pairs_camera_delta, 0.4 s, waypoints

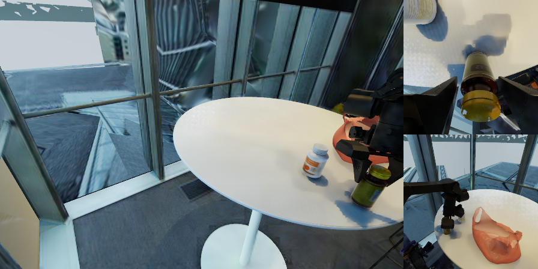R 423 113 487, -10 95 29, 99 13 -7, 63. Camera 395, 4 -87 -49

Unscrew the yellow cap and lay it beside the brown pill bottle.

position x=+2 y=-31 z=-20 rotation rx=+12.3 ry=+2.5 rz=-2.8 grip=-1
